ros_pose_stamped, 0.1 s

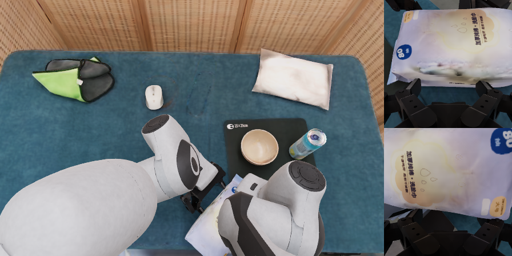R 249 -180 80, -25 13 -96, 74 -62 -28, 85. L 328 -82 62, -38 -45 -81, -76 65 0, 85. Camera 227 -11 868, 37 -1 -93, 2 -100 2
right_pose: {position: {x: 0.2489, y: -0.1797, z: 0.0801}, orientation: {x: -0.895, y: -0.423, z: 0.087, w: 0.116}}
right_gripper: {position: 0.0846}
left_pose: {position: {x: 0.3279, y: -0.0822, z: 0.0625}, orientation: {x: 0.400, y: -0.862, z: 0.132, w: 0.282}}
left_gripper: {position: 0.0850}

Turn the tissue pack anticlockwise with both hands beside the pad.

right_pose: {position: {x: 0.2551, y: -0.1750, z: 0.0997}, orientation: {x: -0.888, y: -0.437, z: 0.055, w: 0.131}}
right_gripper: {position: 0.0850}
left_pose: {position: {x: 0.3213, y: -0.0881, z: 0.0820}, orientation: {x: 0.416, y: -0.853, z: 0.138, w: 0.284}}
